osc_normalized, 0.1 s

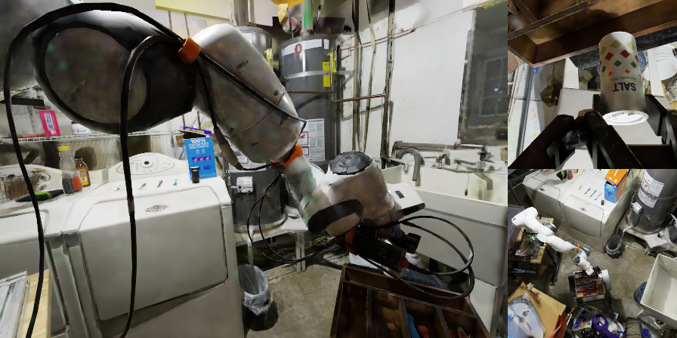R 779 -363 -74, 65 -11 -75, 16 99 -1, 42. Camera 180 -468 244, 68 71 -17, 71 -70 -6

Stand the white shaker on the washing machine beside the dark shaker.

[0.002, 0.007, 0.009, -0.003, 0.003, 0.005, 0.96]
